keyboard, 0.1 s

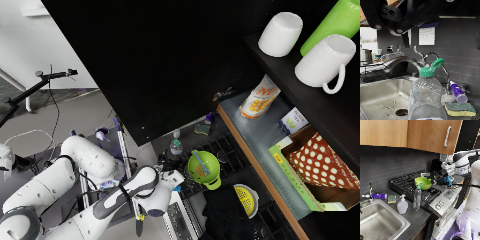R -27 954 287, 21 45 87, 97 3 -25, 88. Camera 1357, 0 89 45, 100 0 0

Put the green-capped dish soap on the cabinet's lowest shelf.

> a2 f11 w4 i1 l1
